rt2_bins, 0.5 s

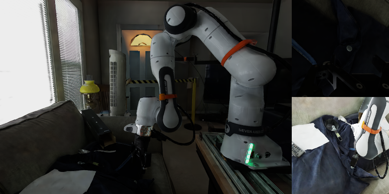R 428 -38 95, 14 11 -98, -61 80 0, 85. Camera 335 561 535, 9 -98 -16, -100 -9 0

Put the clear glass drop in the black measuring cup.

0 132 130 103 128 127 70 167
